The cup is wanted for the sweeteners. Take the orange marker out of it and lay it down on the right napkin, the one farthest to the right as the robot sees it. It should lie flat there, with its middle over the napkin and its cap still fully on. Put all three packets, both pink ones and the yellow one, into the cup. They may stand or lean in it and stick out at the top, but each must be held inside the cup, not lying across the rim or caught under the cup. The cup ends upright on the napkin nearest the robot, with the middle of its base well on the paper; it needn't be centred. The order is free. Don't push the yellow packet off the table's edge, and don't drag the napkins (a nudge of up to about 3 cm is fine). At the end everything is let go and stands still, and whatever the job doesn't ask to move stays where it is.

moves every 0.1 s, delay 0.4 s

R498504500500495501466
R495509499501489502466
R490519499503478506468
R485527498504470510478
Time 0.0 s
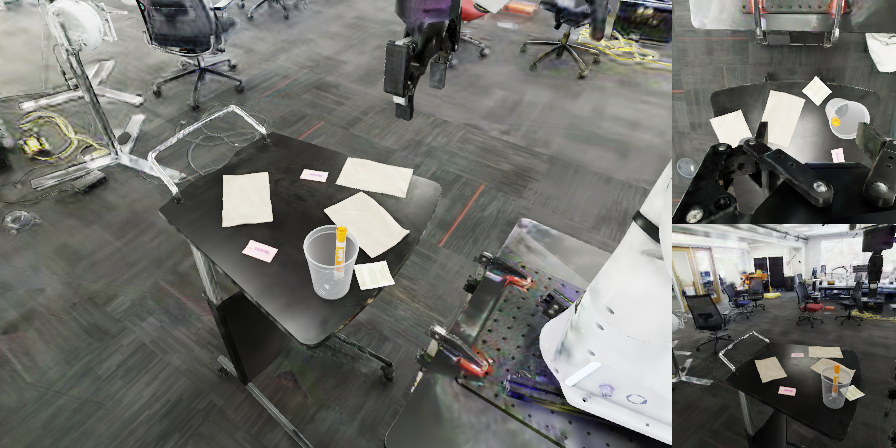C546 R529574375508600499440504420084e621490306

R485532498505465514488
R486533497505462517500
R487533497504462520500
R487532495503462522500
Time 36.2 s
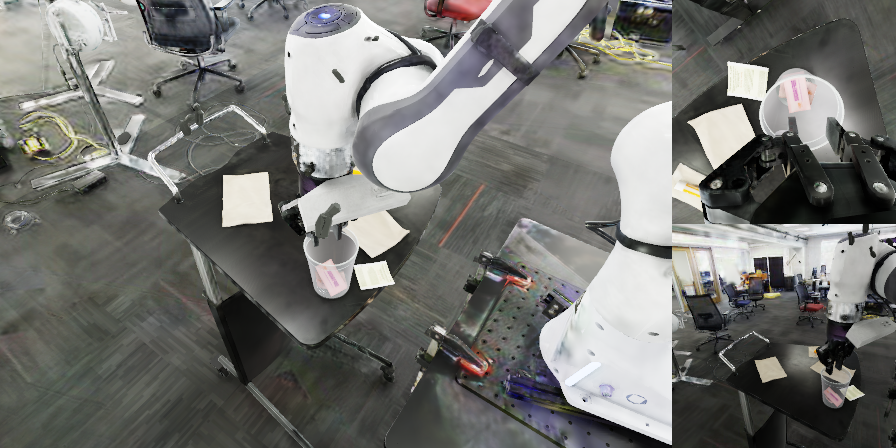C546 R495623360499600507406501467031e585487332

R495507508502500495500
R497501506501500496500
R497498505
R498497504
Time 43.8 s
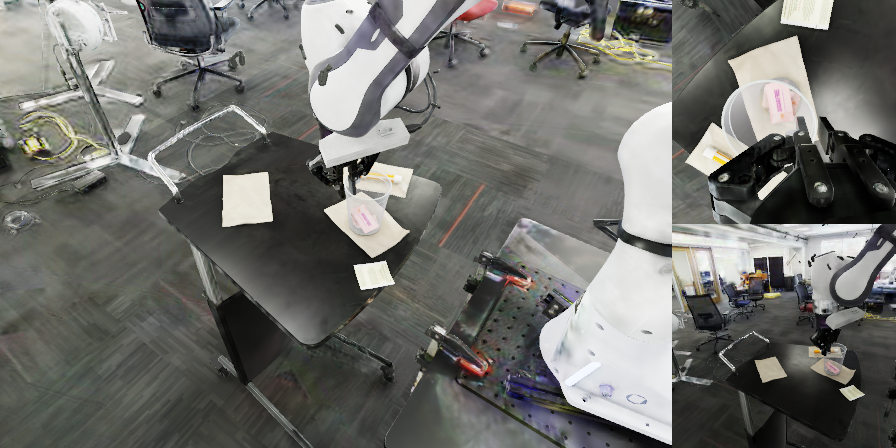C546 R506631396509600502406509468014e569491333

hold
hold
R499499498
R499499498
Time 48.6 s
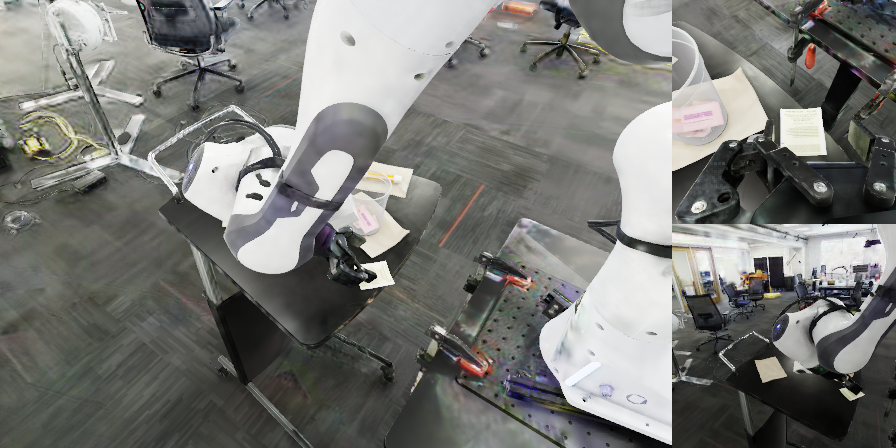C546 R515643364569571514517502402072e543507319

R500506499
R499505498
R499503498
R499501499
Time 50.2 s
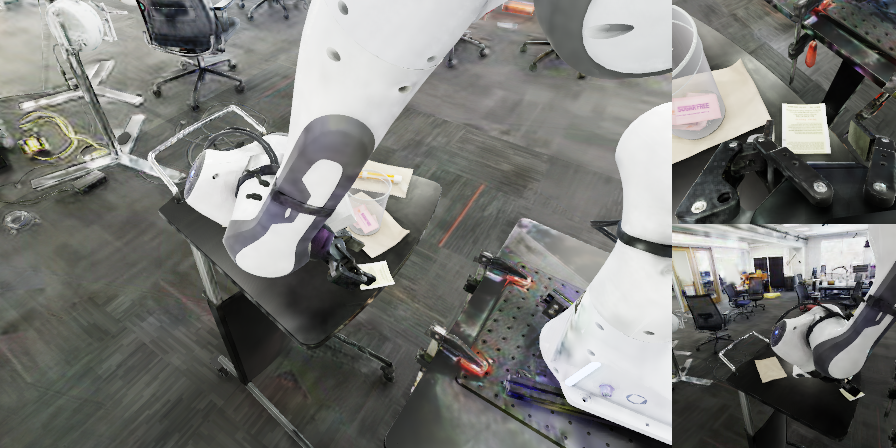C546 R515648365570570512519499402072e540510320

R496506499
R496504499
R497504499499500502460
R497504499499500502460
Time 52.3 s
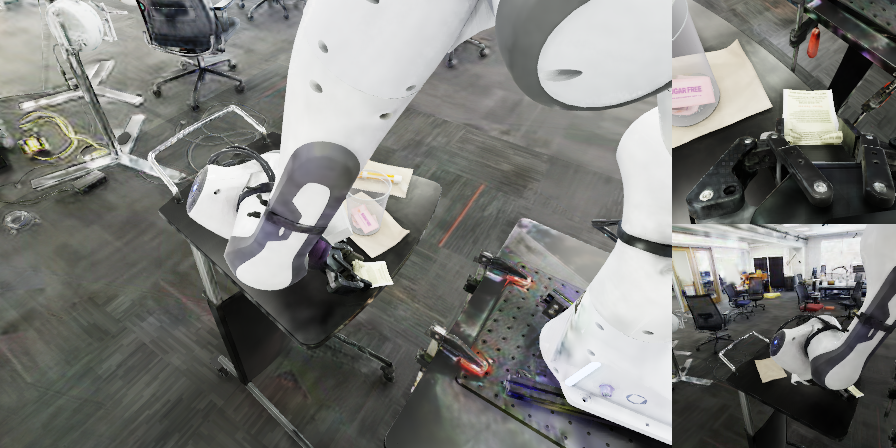C546 R513652365569571512518498402054e538512320

R524417530488487535490
R525430531485486537490
R524447538483485538490
R522460544483485538490
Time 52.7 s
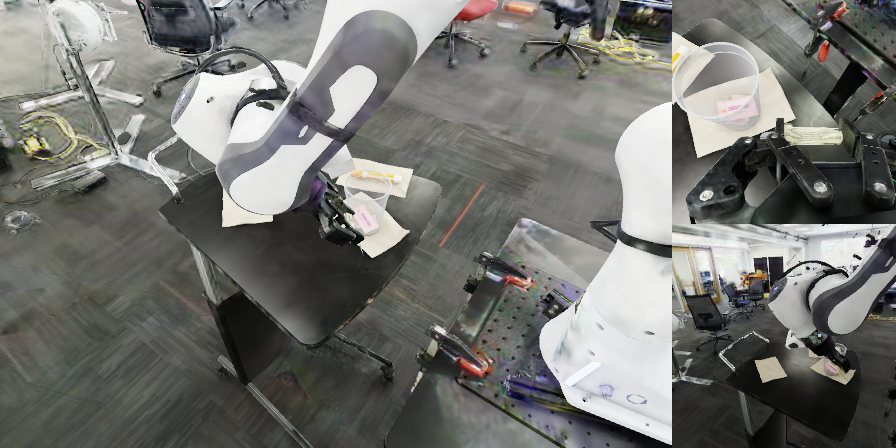C546 R509626374558580514523501403054e557498325

R519494542484485536490e579504520
R516523536485486533490e543506518
R512538517487489523490
R508540504491491514490
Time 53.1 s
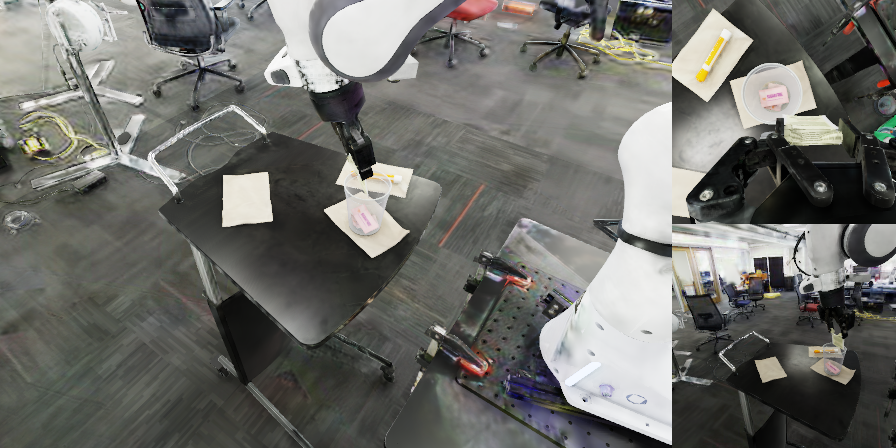C546 R511605388523597507534499406054e591487335

R502528495495494507490
R498517492498495502490
R498510493499496500490
R499506494499497500490
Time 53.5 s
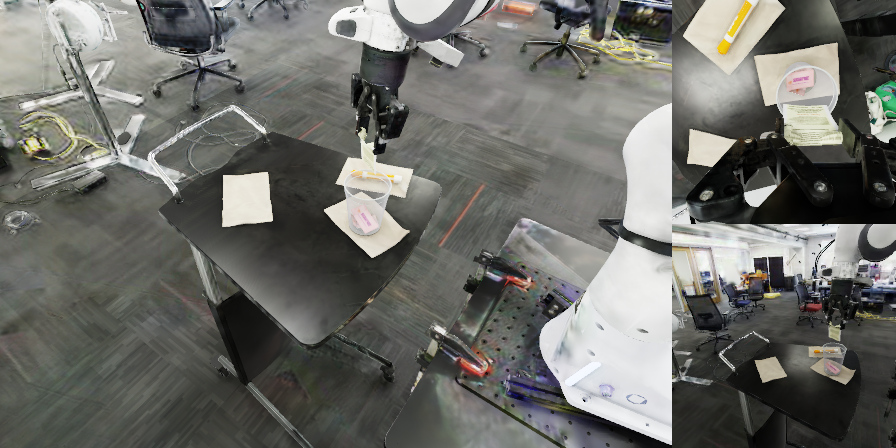C546 R515607401489599494544500410054e607488340

R501505494
R502505495
R502505495
R502503496
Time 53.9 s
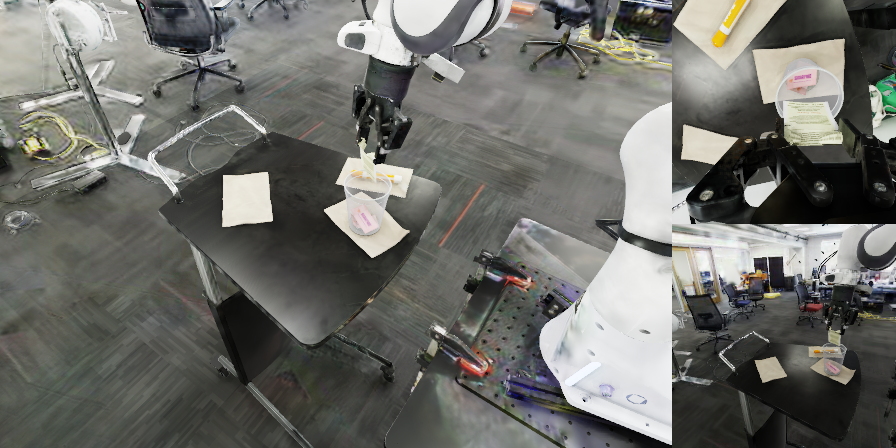C546 R515612401484598492547501412054e606488341

R501502497
hold
hold
hold
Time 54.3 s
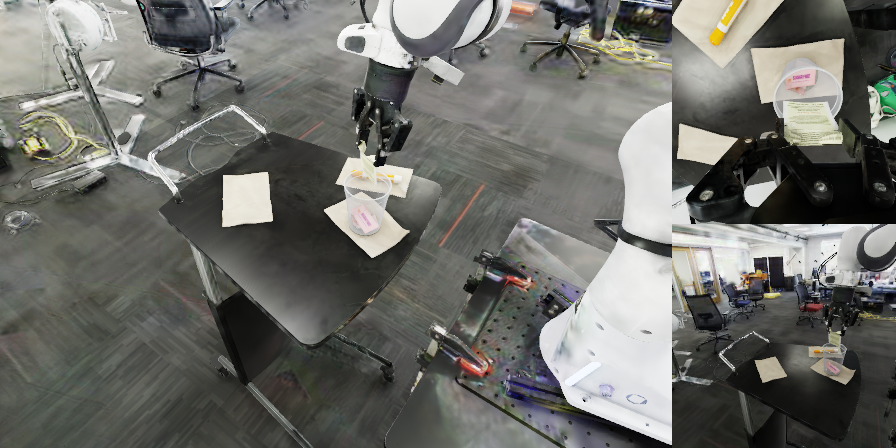C546 R515613400485598491548500412054e605488341

hold
R499506498
R498513496
R498528496
R500541498
R502543502502500497490
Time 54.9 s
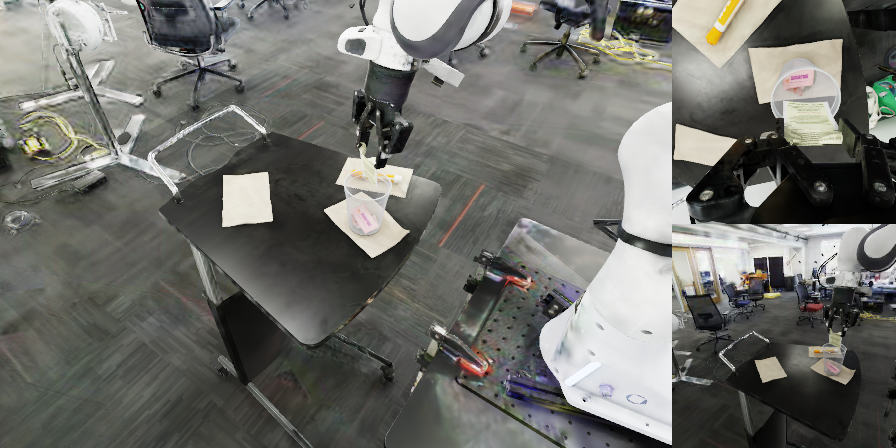C546 R515613399485598491549499413054e605488342

R503541505503500496490
R503531508504499495490
R503524510505499495490
R503515510505499496490
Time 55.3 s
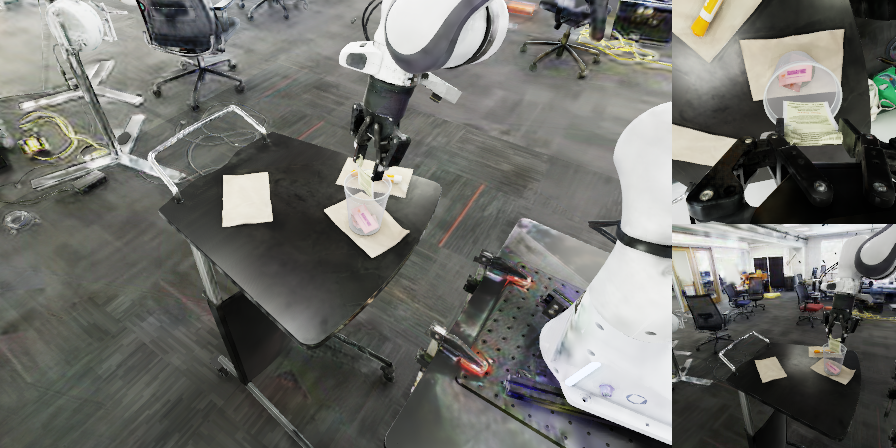C546 R514620397481597488548498412054e600488342

R501507510504499497490
R499502508502499498490
R497499506
R497498504
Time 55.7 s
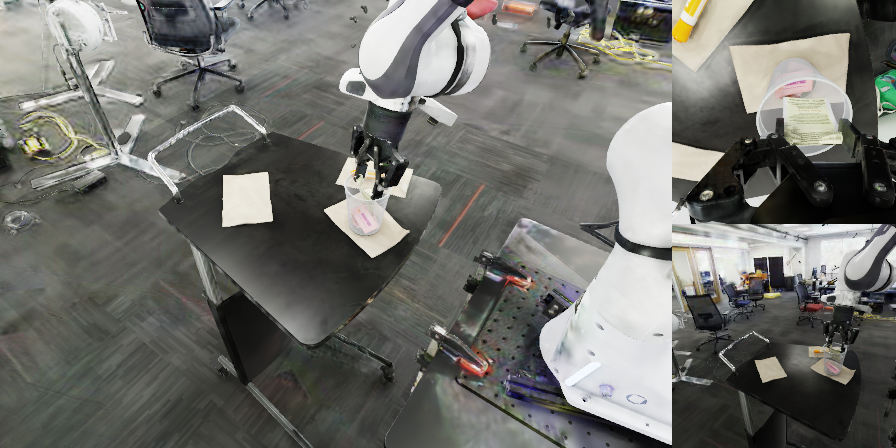C546 R515629396482598488548498412054e586488338

R498499503
R498499502500500498514
hold
hold
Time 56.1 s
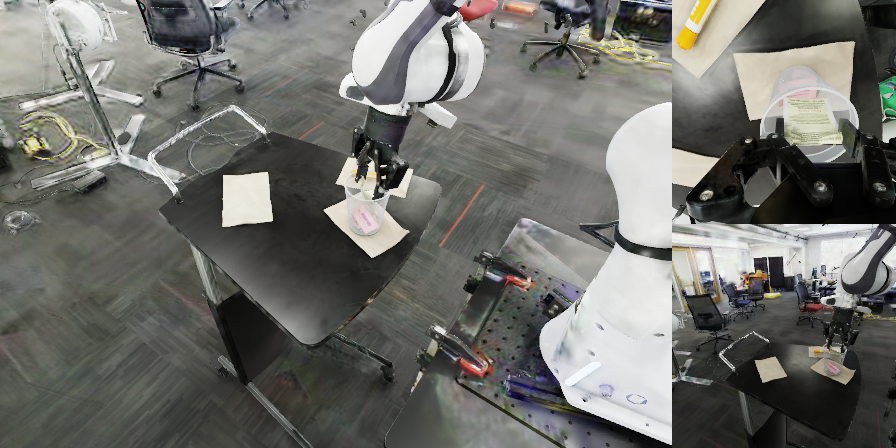C546 R515631398484598491548500413054e581488336

hold
R502502498499500499493
R504504497500500499490
R503503497500501499492
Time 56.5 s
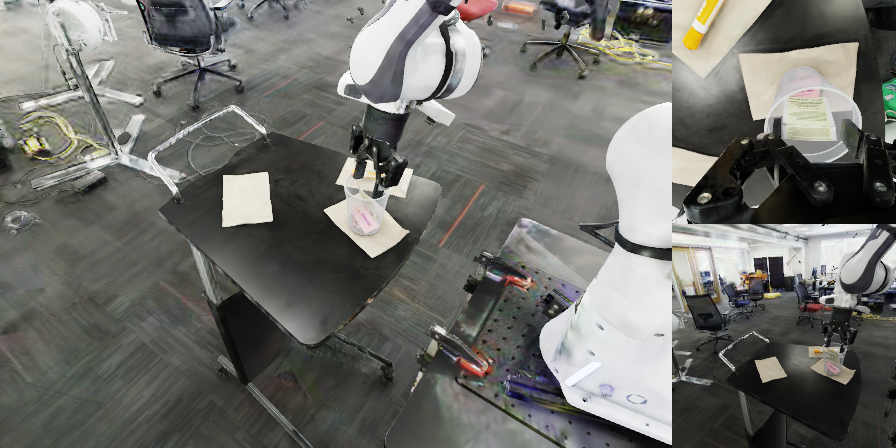C546 R515630399484598491549500413062e580489336

R502502498
hold
hold
hold
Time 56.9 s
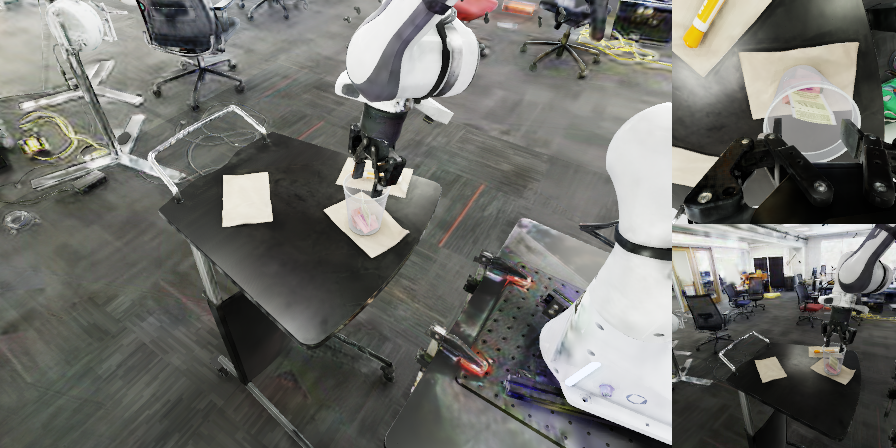C546 R514630399485598491549499413058e579489335

R499498501
R499498501
R499498501
hold
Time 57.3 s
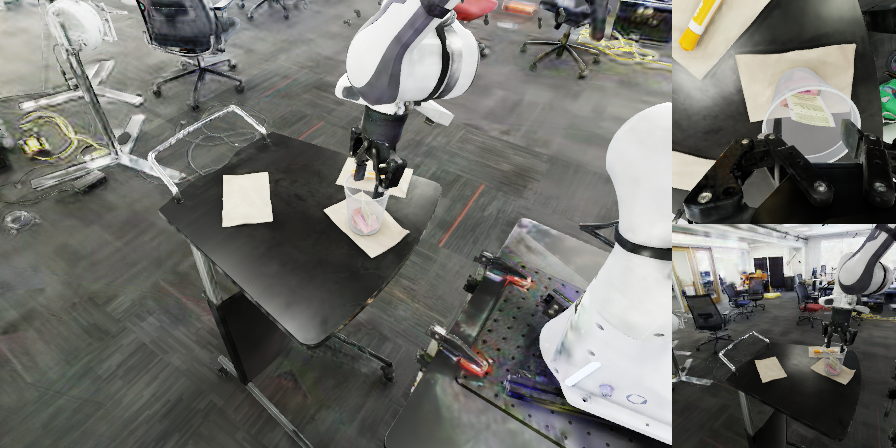C546 R515631398486599491549499413058e579489335

hold
hold
hold
hold
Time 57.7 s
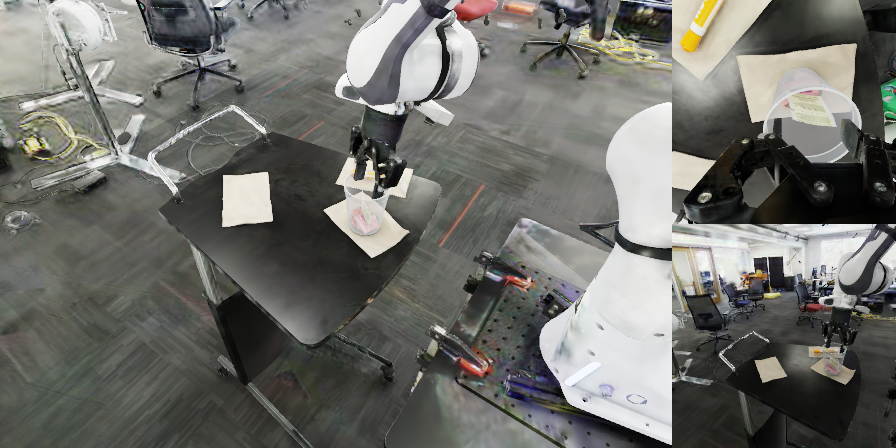C546 R515631399486599491548499412058e579489335

R500489500500499500491
R501480500500500500491
R503463495500500498493
R503462493499501500500
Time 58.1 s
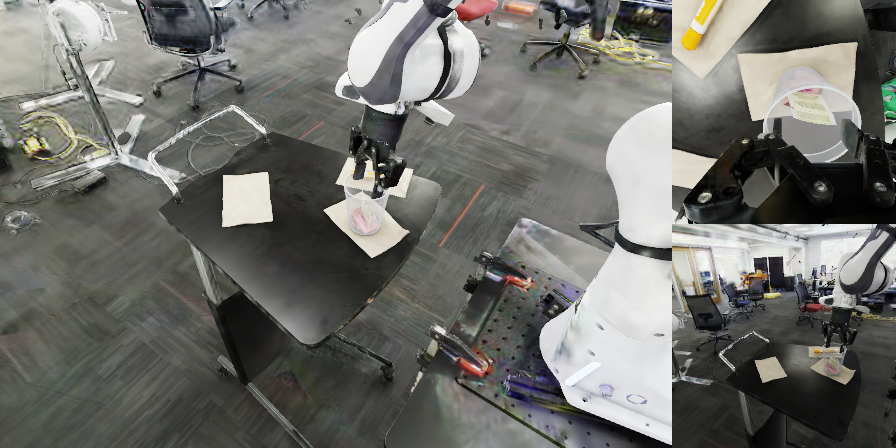C546 R515631398485599491548500412058e581489336

R508446490500501498500
R513436489501501494500
R516429488503501491500
R514439492503502492500
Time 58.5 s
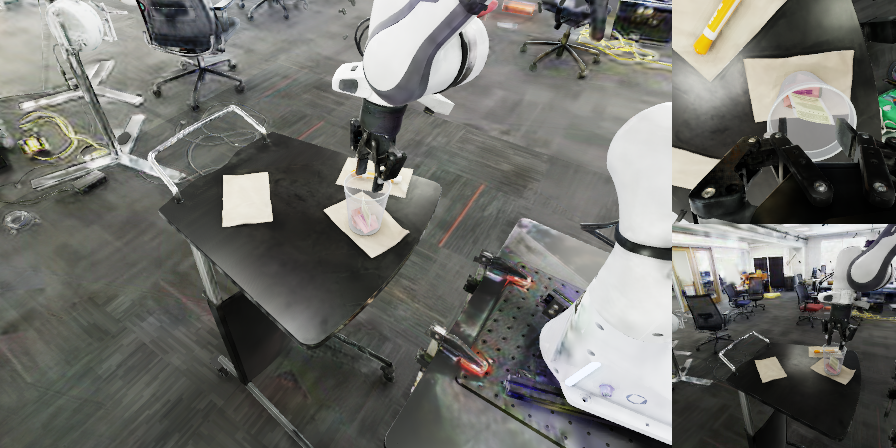C546 R515626399490599495550501413049e590488339

R513454495503502492500
R512476497501501493535
R510491498500501494535
R508500499499500494532
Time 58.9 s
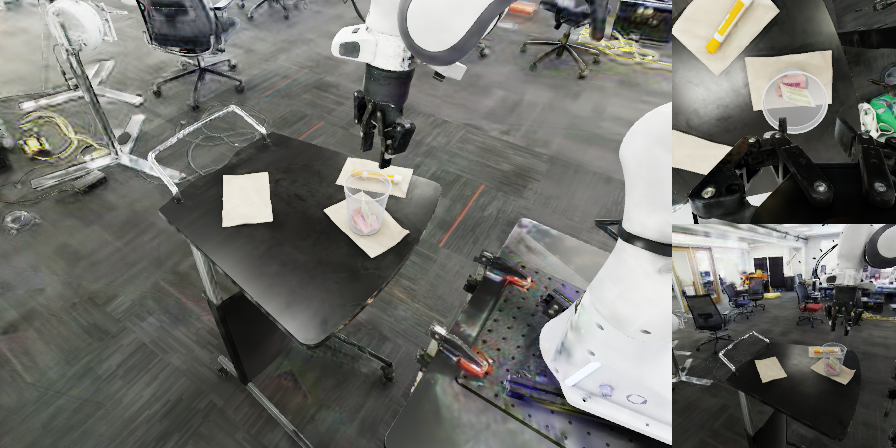C546 R517608396494600498550501413049e611489341

R507503500499500494523
R507503500499500494513
R506503500499500494500
R504502501500500495500
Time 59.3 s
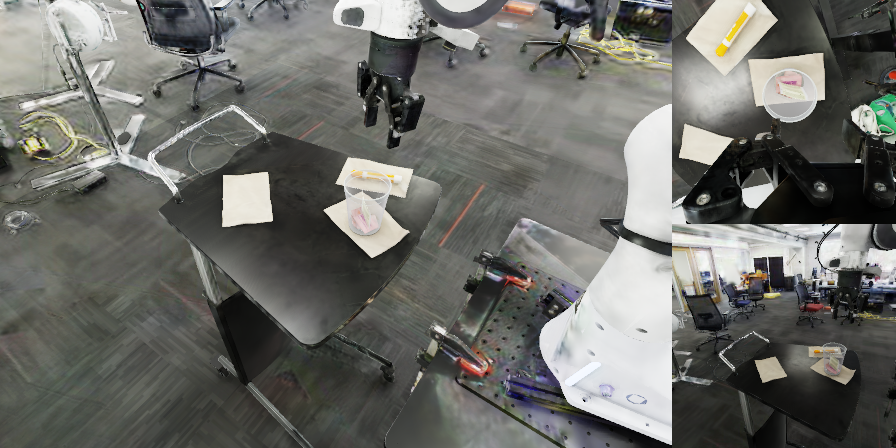C546 R519599395495600500549502413066e620490339

R502502502500500497500
R500502502
R500502502
hold
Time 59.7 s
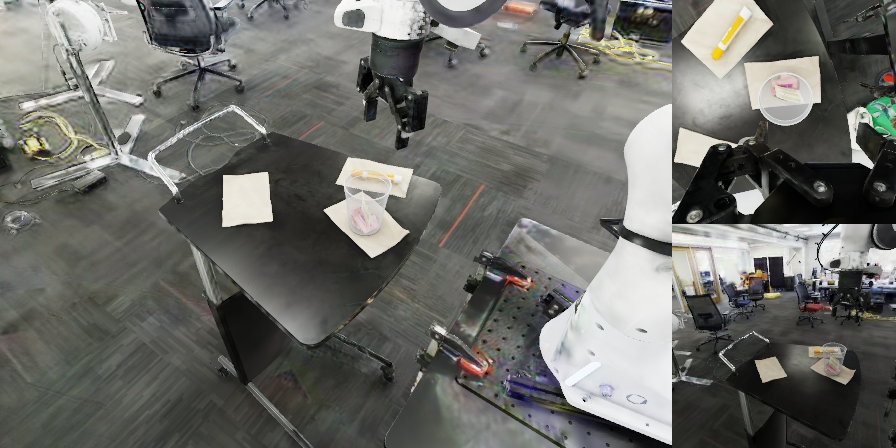C546 R520599395498600499549500413084e619490339

hold
hold
R499499498
R499499498
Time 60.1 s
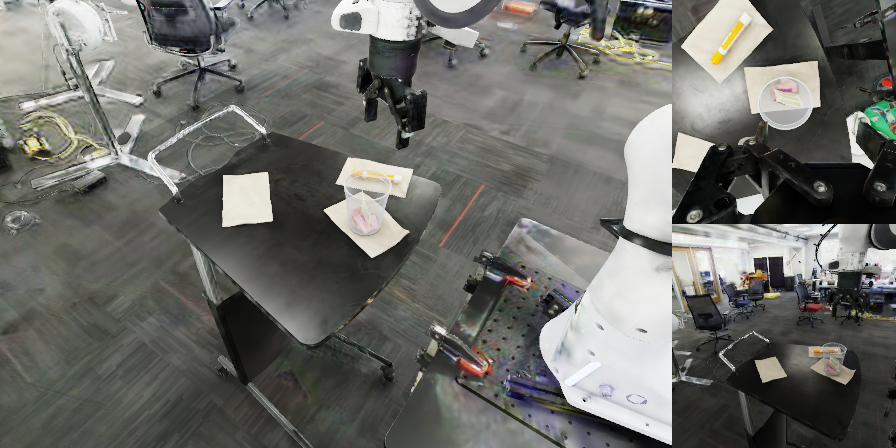C546 R521600395501600500549499413084e617489339

R499499498
R499499498
hold
hold
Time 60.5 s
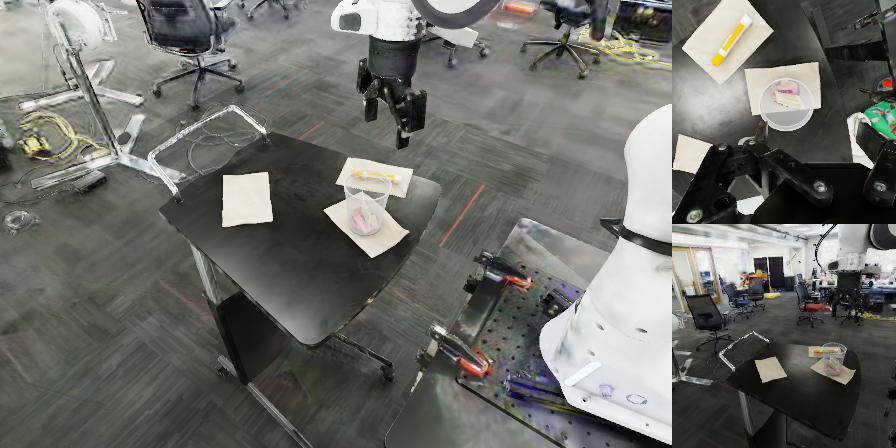C546 R521600396501600500549499413084e617489339

hold
hold
hold
hold
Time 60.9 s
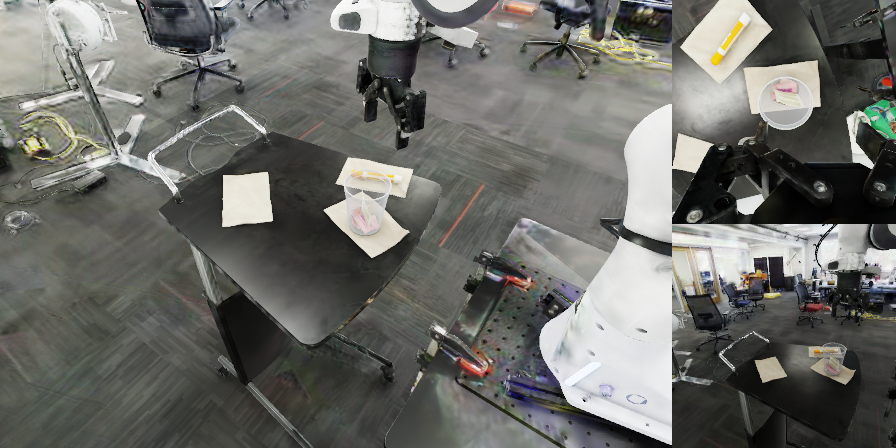C546 R520600395501600499548499412084e617489339

hold
hold
hold
hold
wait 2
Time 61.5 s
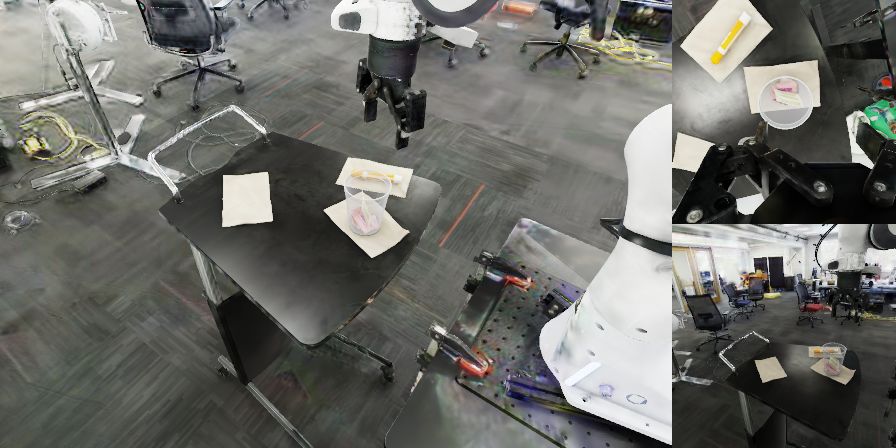C546 R520600395500600499549499413084e617489339

hold
hold
hold
hold
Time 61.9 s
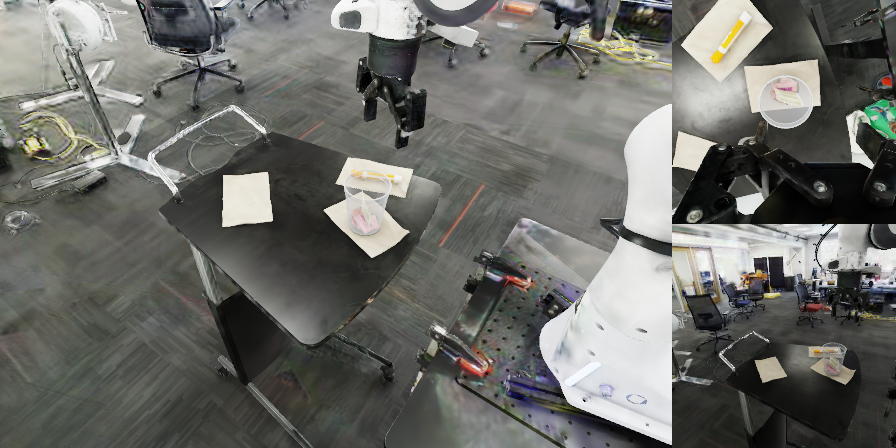C546 R520599395500600499549499413084e617489339

done
